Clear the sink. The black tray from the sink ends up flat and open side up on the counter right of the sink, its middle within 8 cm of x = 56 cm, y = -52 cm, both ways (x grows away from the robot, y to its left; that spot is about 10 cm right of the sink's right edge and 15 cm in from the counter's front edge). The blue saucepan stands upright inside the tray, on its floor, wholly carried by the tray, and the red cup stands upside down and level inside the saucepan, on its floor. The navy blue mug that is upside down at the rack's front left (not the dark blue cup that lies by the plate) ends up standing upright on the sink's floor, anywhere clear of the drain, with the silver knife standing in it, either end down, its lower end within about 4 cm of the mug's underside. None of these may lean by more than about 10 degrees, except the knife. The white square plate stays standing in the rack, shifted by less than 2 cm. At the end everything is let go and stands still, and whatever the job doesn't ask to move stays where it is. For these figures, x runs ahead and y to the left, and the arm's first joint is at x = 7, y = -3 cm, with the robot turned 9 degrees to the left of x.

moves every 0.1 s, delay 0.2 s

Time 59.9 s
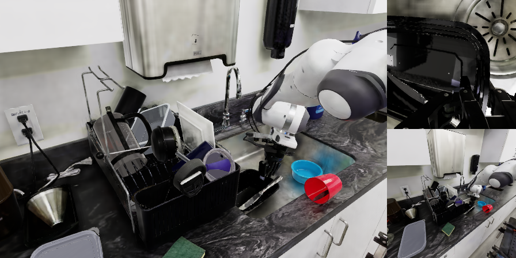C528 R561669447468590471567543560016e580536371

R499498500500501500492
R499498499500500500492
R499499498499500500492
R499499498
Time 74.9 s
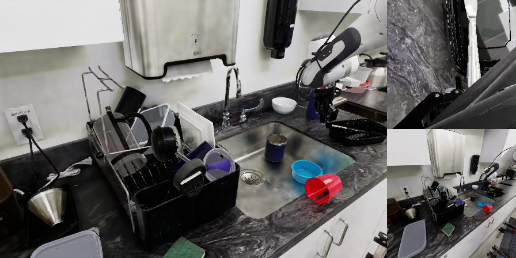C528 R629622483528596504513500401035e614507373

R498499499500500501476
R498499499500500501480
R498499499500500501480
R498499499499500501480
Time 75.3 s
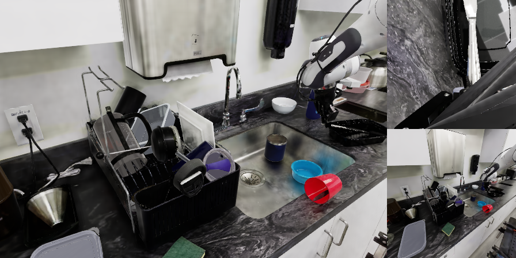C528 R629623483528596504512500401020e615507373

R498499499
R498499499
R498499499
R498499499
R499499499
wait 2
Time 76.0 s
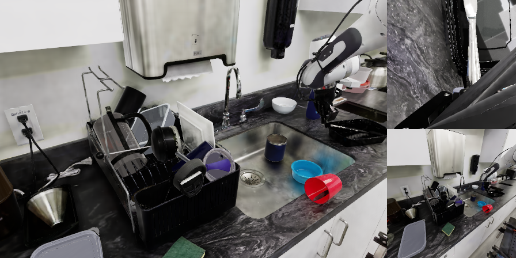C528 R629623483527596504512500401020e615507373

hold
R500488499
R500476499
R497453501
R495434501501500501490
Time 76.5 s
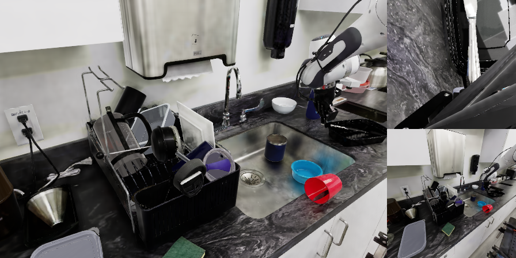C528 R629622483527596503512500401020e615506373

R477427504502503505490
R460428506503505508490
R442438509504507511490
R432448513504509513490
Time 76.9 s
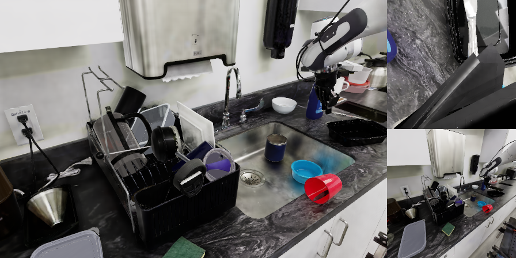C528 R625605484525597503510501400020e615501370

R427457515505512514490
R425462518505513515490
R423472523504514518490
R422480527504515521490
